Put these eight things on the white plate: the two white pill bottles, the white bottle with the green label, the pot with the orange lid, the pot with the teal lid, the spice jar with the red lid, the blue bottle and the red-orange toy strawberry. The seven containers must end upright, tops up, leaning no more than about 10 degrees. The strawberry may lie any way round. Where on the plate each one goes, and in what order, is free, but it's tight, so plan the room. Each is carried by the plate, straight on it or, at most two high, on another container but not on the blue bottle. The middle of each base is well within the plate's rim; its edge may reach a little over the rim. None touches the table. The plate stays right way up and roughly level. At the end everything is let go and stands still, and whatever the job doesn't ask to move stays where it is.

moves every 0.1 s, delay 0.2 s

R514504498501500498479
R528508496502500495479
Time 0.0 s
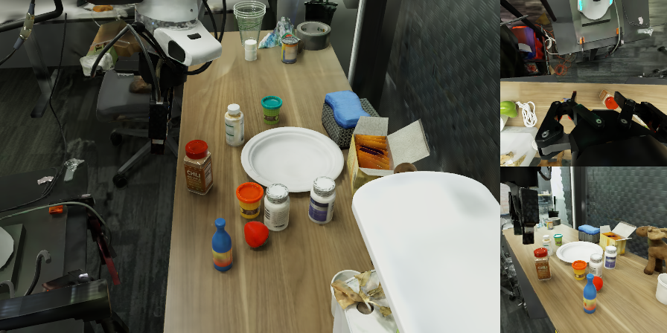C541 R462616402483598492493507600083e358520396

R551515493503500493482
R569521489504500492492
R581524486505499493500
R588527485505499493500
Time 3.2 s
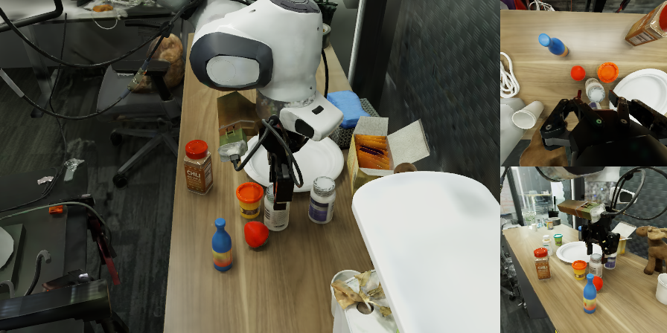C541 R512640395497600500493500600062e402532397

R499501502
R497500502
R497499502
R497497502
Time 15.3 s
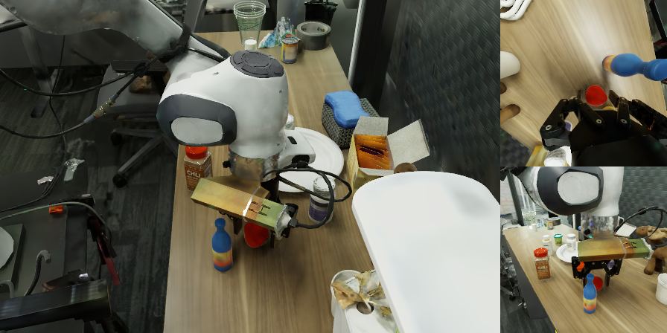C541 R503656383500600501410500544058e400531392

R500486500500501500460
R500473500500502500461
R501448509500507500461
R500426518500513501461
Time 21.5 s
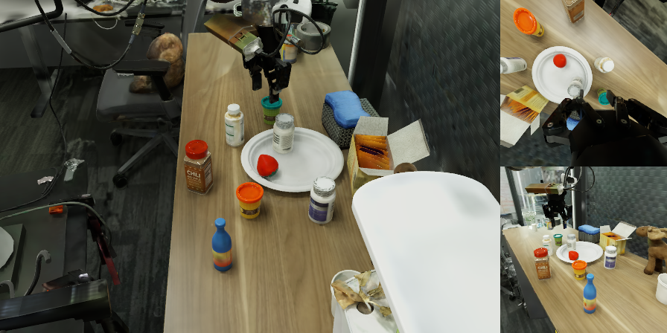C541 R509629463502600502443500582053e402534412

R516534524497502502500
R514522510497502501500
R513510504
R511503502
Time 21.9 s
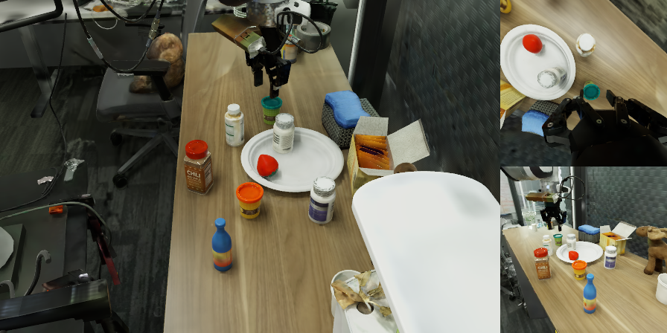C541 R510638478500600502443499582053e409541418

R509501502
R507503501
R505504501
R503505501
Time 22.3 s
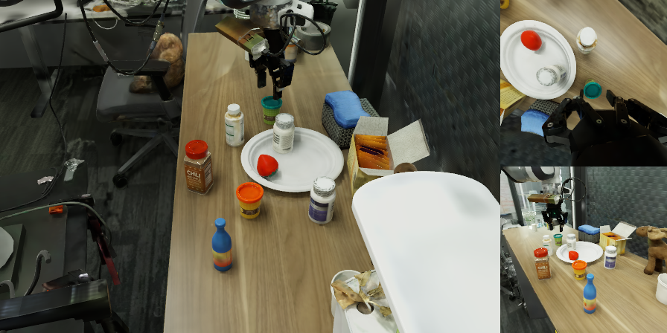C541 R512639478501600501444500583053e411542419

R501503501
hold
hold
R499498499
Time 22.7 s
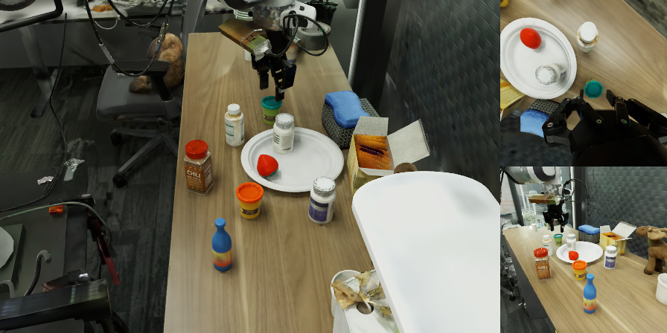C541 R513640479501600500444500583053e412544420

R499499499
hold
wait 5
R499512499501500500520
R499524499501500500520
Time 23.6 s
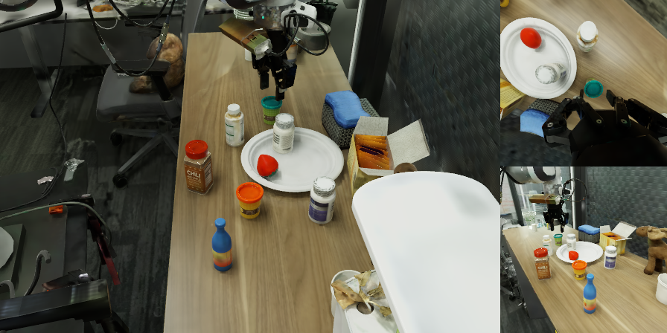C541 R513640479500600500444501583053e412544420

R499530500501500500517
R501532502501500500508
R503523503
R504514503
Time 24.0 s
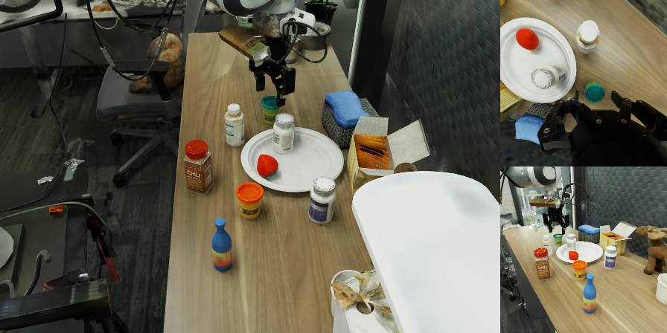C541 R512645478499600499444500583073e413545420

R505506503
R505502503502500497500
R505501503502500497500
R504502502
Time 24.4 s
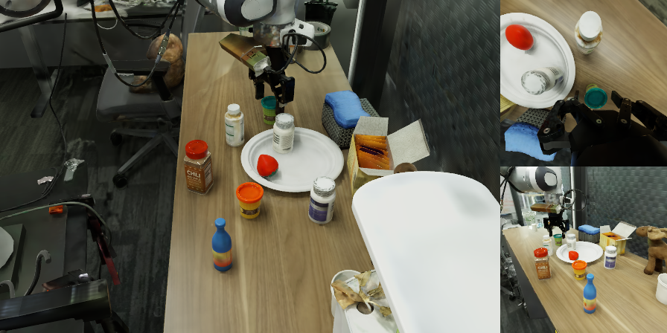C541 R512649478498600499444500583073e414547421

R502502501
hold
hold
hold
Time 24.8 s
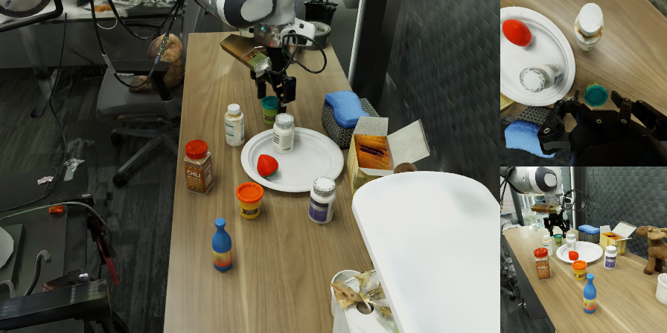C541 R513649479500600500444500583073e414547421

hold
R499499499
R499498499
R499498499
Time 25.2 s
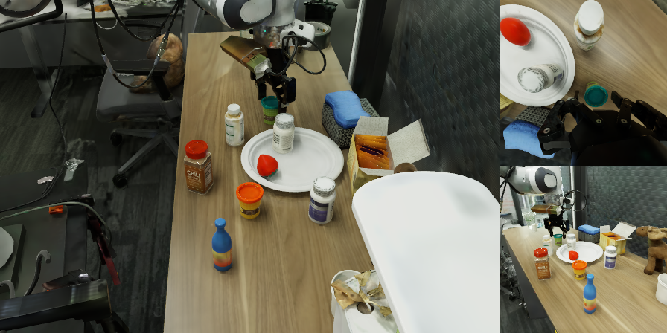C541 R513649479501600500444500583073e414547421

R499498499
R499499499
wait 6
R500500501500499501460
R500500501500499500460
R500500501500499500460
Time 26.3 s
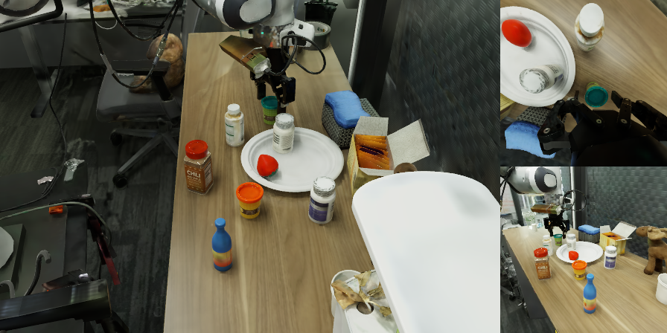C541 R513649478500600500444500583071e414546421

R500500501500500500460
R500488500500499500460
R500477499500499501460
R498457486500496501460
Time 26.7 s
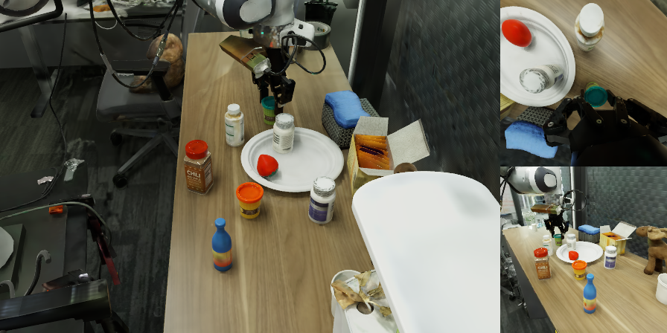C541 R513649478501600500444500583051e414546420

R496441474500492501490
R494432458500488501490
R491430448500486502490
R487438441501484502490
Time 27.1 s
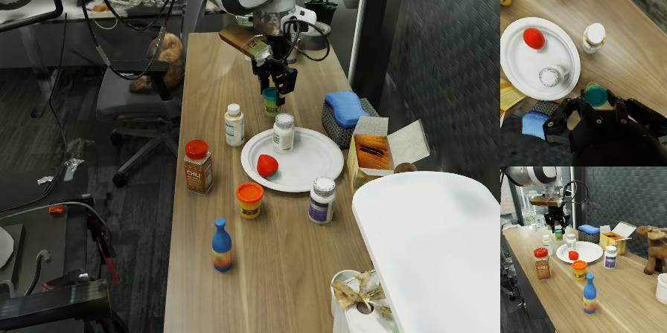C541 R514639474502600500442501581051e411542418

R483446438501483503490
R482468443502484503490
R482487448502486503490
R484519462503486503490
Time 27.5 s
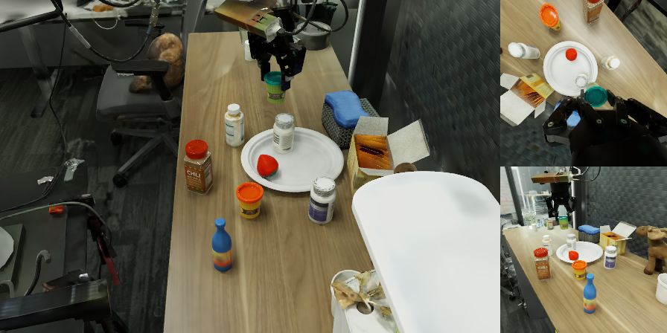C541 R513620455503600498431503573051e403534411

R486544472503487503490
R491554486503489502490
R495555495503491501490
R499536502503493500490
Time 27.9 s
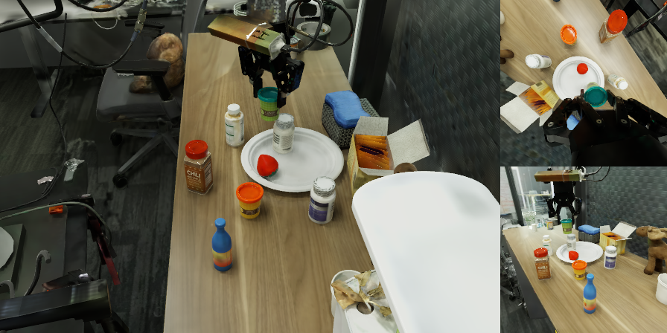C541 R509624442500600497423502564051e398531406

R503519504503495500490
R505505504503497499490
R506499503503498499490
R506498503503498499490
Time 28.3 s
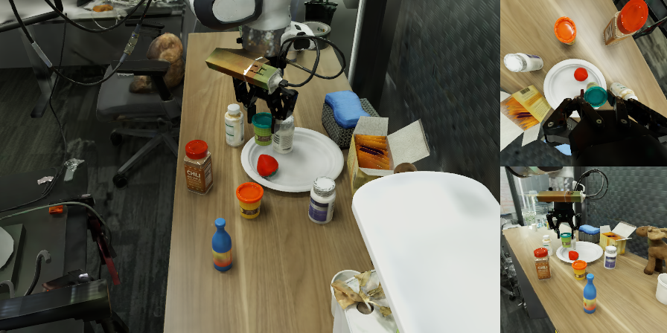C541 R507636440499600498420501560051e400532406

R505498503503498499490
R504499503
R503499502
R502499502
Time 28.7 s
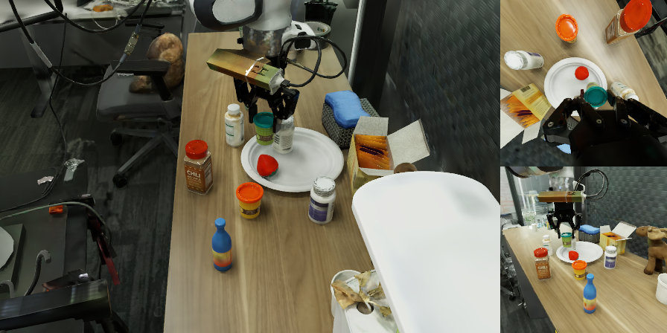C541 R508635441500600499419501559051e400532406

R501499502
R501500501
hold
hold
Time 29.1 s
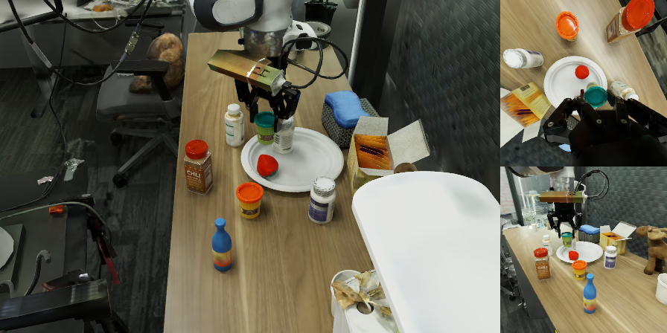C541 R508635441500600501419500559051e400532406

R501511500
R500523500
R499532499
R498538499
R498534498
R498528499
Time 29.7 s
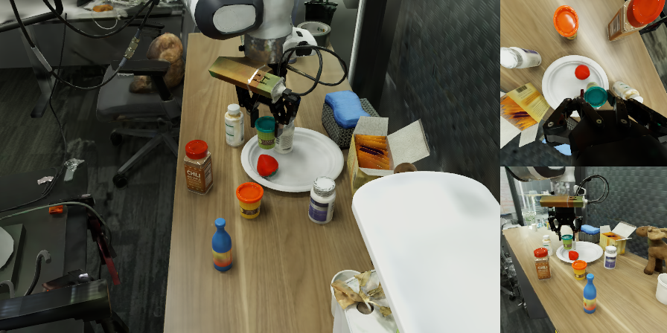C541 R509640441501600501419500559051e401533406

R499517499
R499509499
R499504499
R498503498
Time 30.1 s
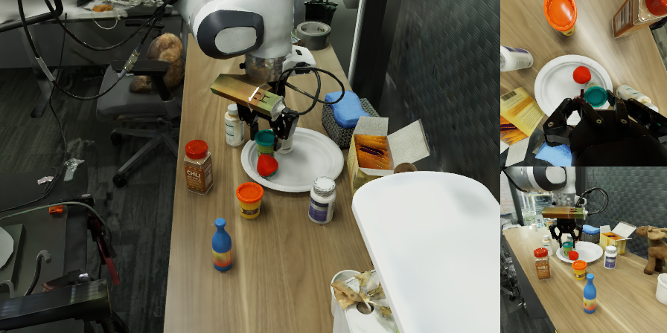C541 R509647441500600502419499559051e404534406

R498503498
R498503498
R499502498
R499501498
hold
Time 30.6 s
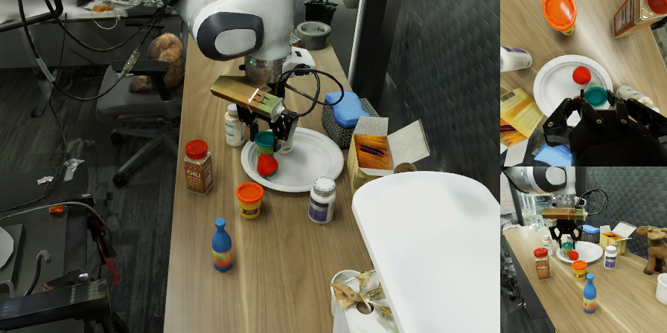C541 R508648441500600502419499559051e404535406

hold
hold
hold
R500499500499501500522
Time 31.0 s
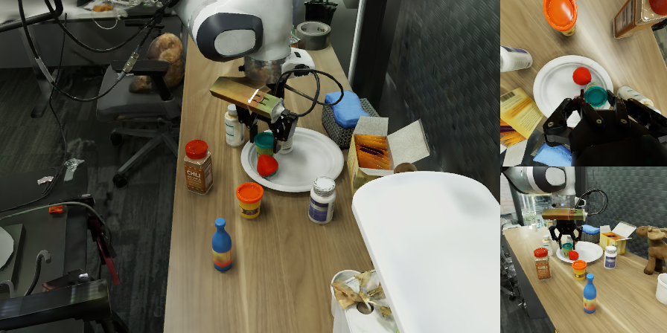C541 R508648441500600501419500558051e404535406

R500499500499501500522
R499490500500502500522
R499481499500504501515
R495472482500515501506
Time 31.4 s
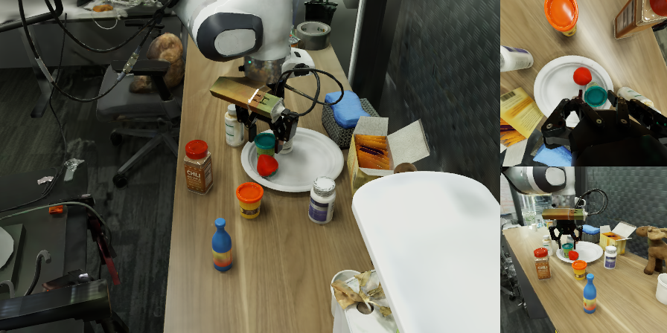C541 R508648441501600500419500558062e404534406

R490465466500525501500
R485472448500537502500
R478482437501545502500
R473493432503549503500
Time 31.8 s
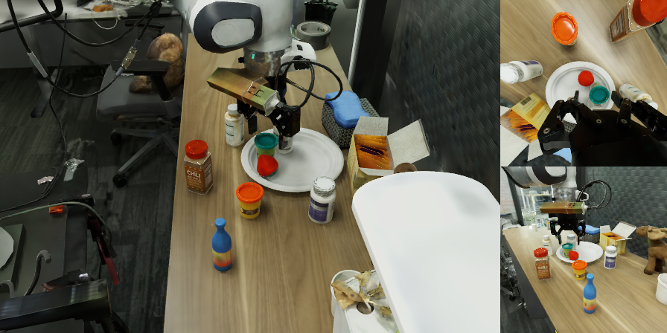C541 R509642435503600499428503570073e401532405

R471500430504551503500
R473503438504544502500
R476503447503536501500
R483502471503522500500
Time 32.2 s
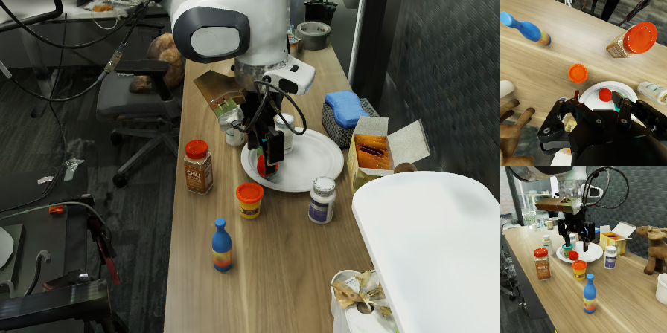C541 R505639413501600497468503595073e394528401

R488501490503512500500
R493500503503506500500
R495500507503504500500
R497500507503503500500
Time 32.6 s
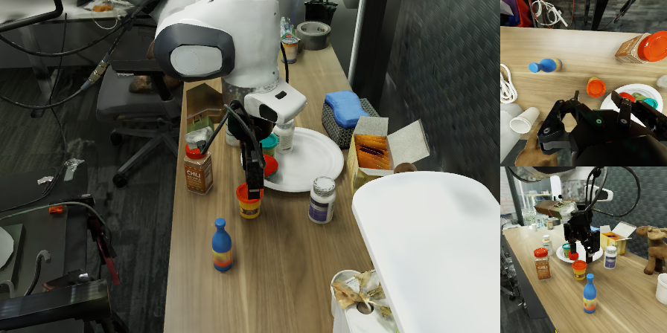C541 R500640401500600497490503599073e391527398

R497500507503502500500
R498499506503501500500
R498499504
R499499502
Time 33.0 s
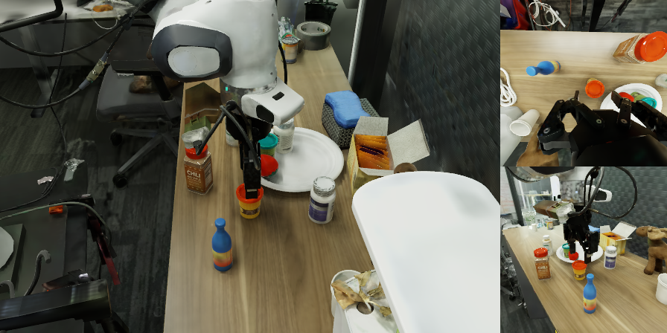C541 R500640402500600498492502600073e390526398

hold
hold
hold
hold
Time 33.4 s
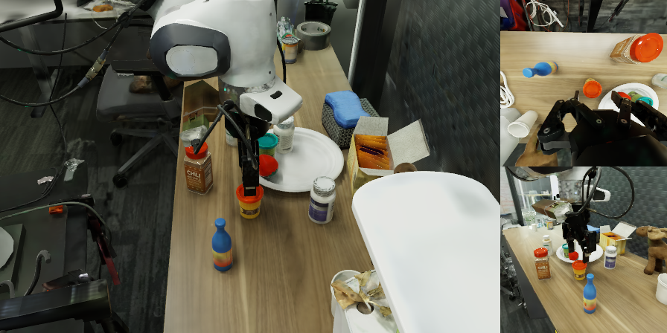C541 R499639403500600500493500600073e390526398

hold
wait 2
R501513498
R501525497
R501531497
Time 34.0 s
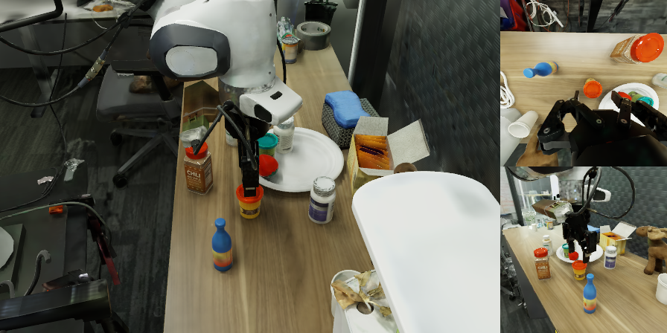C541 R499640402501600500493500600073e390526398

R502533498
R503524499
R504515500
R504507500
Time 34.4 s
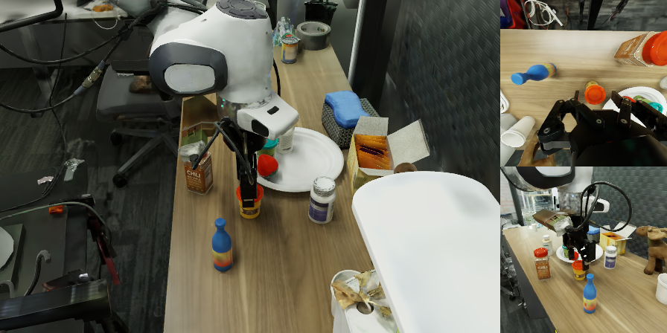C541 R499647402501600500493500600073e392527398

R504503500
R504503500
R504503500
R504503500
R504502500
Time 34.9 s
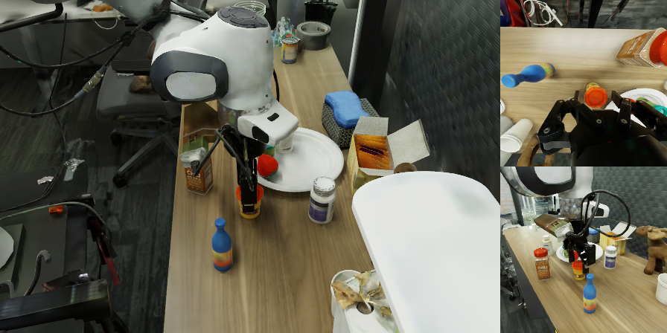C541 R499649402501600500493500600073e393528398

R504502500
R504501500
R503500499
hold
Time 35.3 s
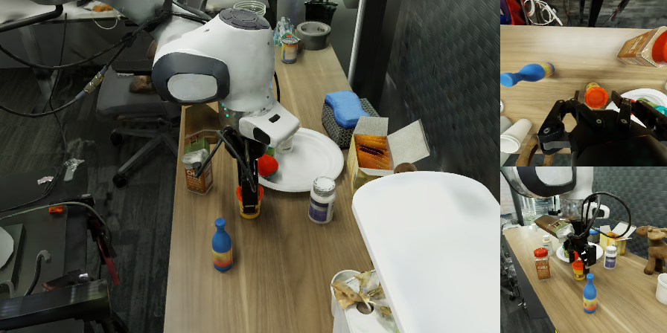C541 R499649402501600500493500600073e394528398

hold
hold
R498499499
R498499499
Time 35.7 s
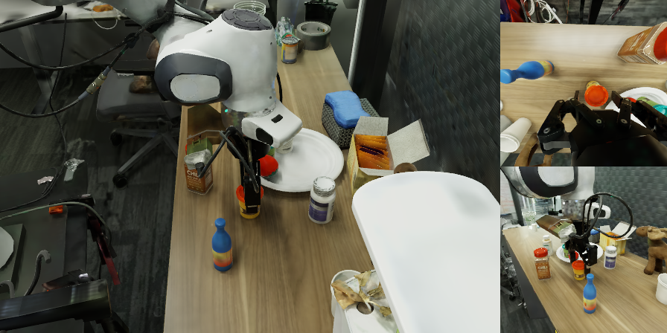C541 R500649402501600500493500600073e394528398

R498499499
R498499499
R498499500
R498499500
R498499500
R498499501500500501460
R498499501500500501460
R498499501500500501460
R499499500500500500460
R500488501500500500460
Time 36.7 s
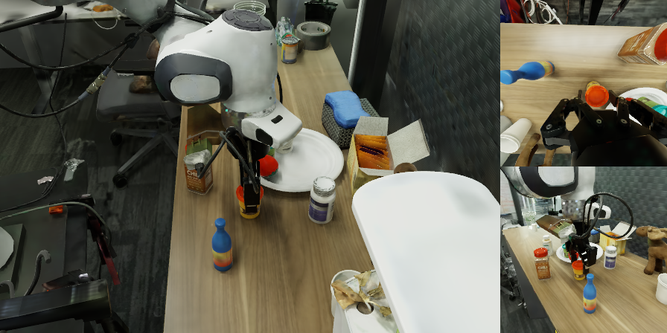C541 R500649402500600500493500600056e394528398

R501478502500500500460
R517465519500500500460
R531456535
R547460554
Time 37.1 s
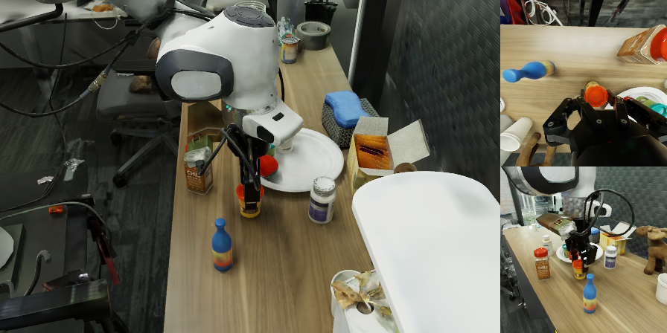C541 R500647402500600500493500600050e394528398

R558470565
R554497556499503500490
R547522542499504501490
R532528522499504501490
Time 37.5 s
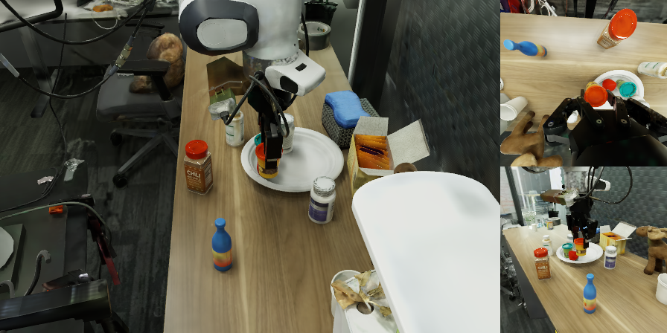C541 R511633416501600501490499599050e397530401

R521523508498504501490
R514511502498504500490
R510502500499504499490
R507499500499503499490
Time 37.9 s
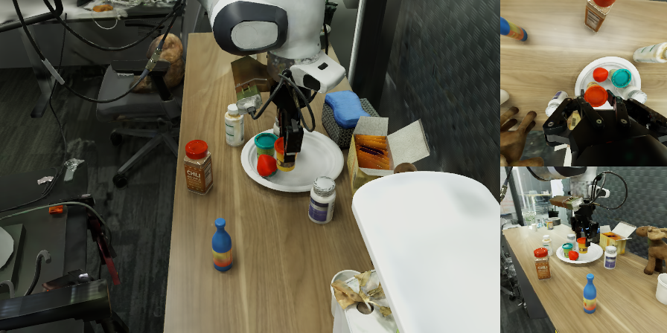C541 R518639424499600501490499599050e406536404

R505499500498503499490
R503501499498503500490
R502503499
R502503499
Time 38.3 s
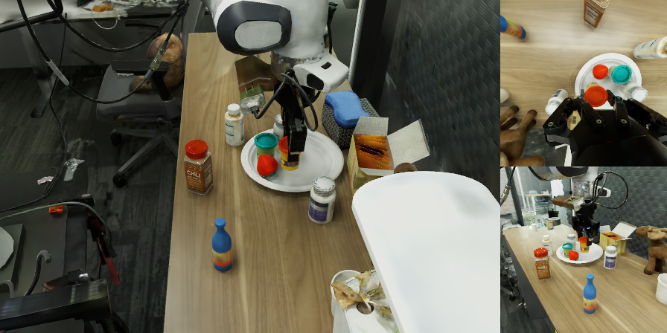C541 R520639424500600501492499600050e407536404

R501502499
hold
hold
hold
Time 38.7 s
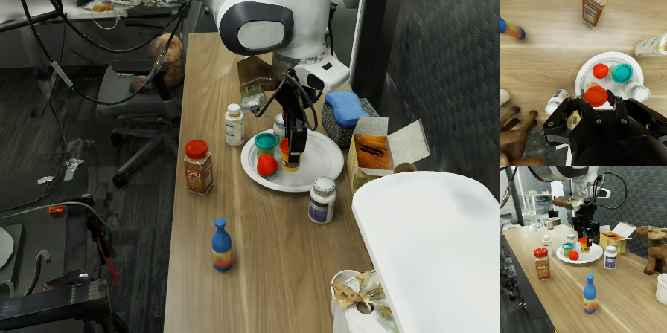C541 R521640424500600500493500600050e408537404

hold
hold
hold
hold
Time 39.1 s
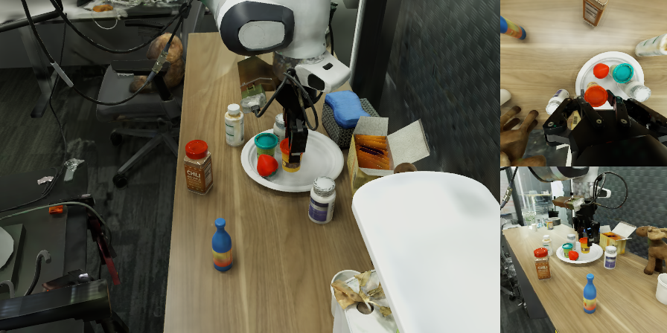C541 R521639424500600499493501600050e408537404

R499512500
R498523500
R498529500
R500530500
R501522500
R502513500
R502506500
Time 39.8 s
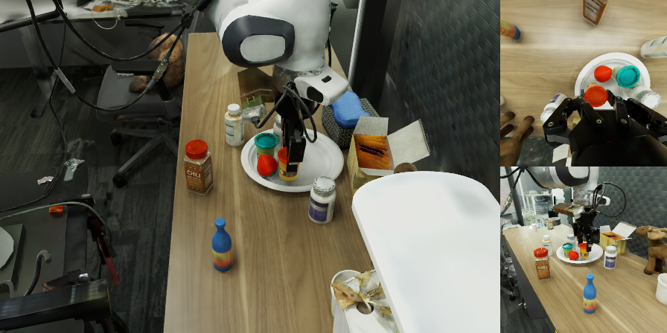C541 R520646424498600499493501600050e410539405

R502502500501500497490
R502502500501500497490
R501502500
hold
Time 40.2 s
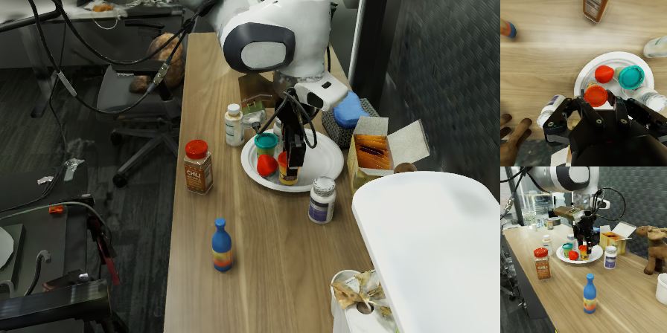C541 R520648424498600499493501600050e411540405

R498501500
R498499500
R497498500
R497498500
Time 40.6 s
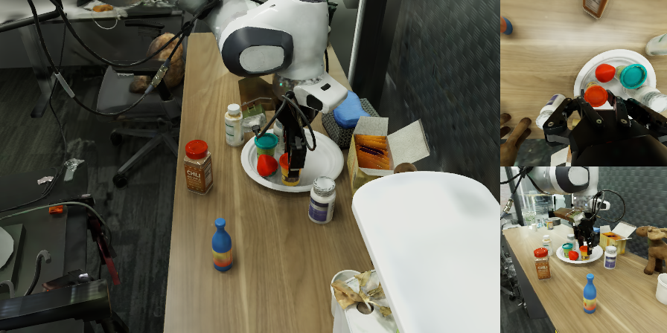C541 R521649424500600500493500600050e411539405

R498498500
R499498500
hold
hold
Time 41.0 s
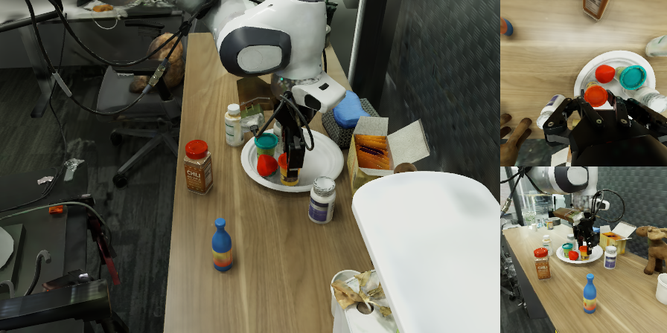C541 R520649424500600500493500600050e410539404

hold
hold
R500500501500500500514
R500500501500500500514
R500489500500500500514
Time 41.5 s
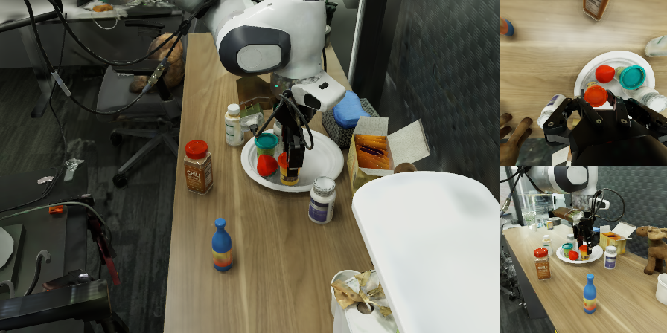C541 R520648424500600500493500600050e410539404

R501478500500500500507
R506463490
R510452479
R520456458
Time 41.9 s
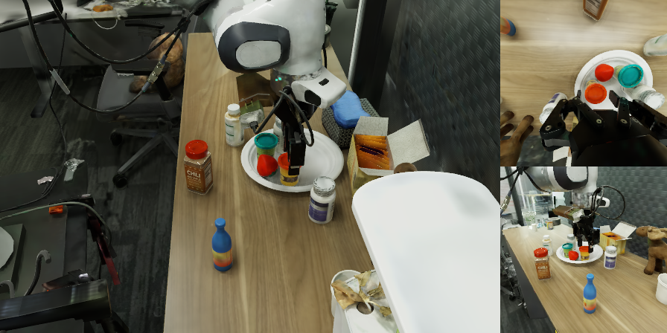C541 R521645424502600500493500600064e409538404

R530466441
R533484436500498503500
R535498440501498503500
R527507464501498503500
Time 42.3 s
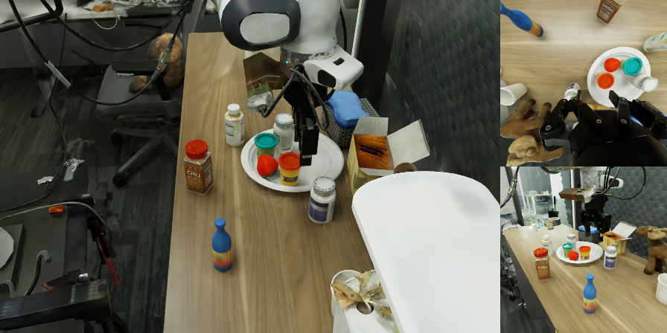C541 R525632412503600499494501600064e408537401

R520510484501498503500
R513509499501498503500
R508505505500498503500
R506503505500498503500
